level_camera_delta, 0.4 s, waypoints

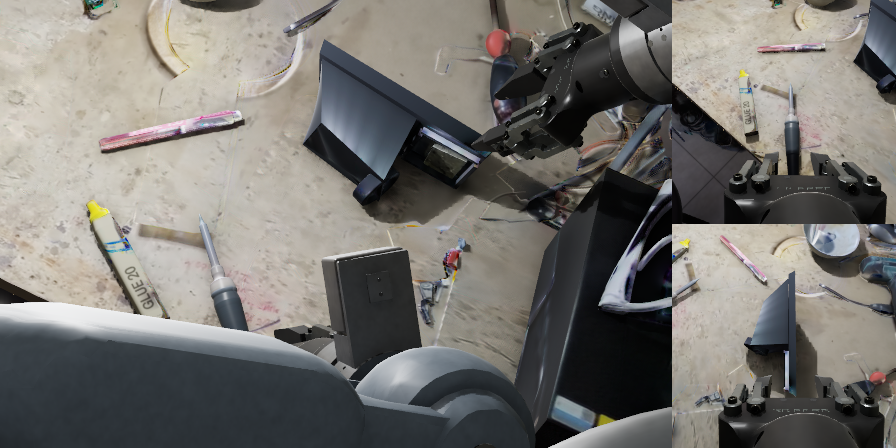R 313 751 580, -25 92 30, 38 -19 91, 47. L 146 824 404, -18 82 55, 95 0 32, 36. Camera 870, 21 83 52, 97 -24 0

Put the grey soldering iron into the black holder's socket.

R500500499500500500499 L500502499500500500499
